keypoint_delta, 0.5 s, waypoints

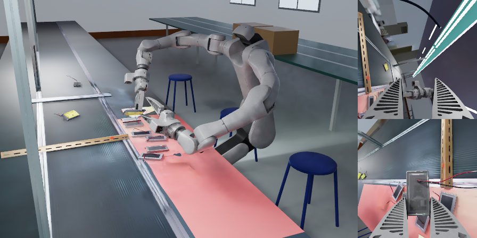R -222 653 1931, -6 75 -66, -40 59 70, 58. L -149 533 1613, -63 -23 74, 32 -95 -3, 77. Camera 815, 0 34 94, 100 0 0

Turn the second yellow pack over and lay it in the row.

R512508526475553550489509544 L500501501501497499499506499
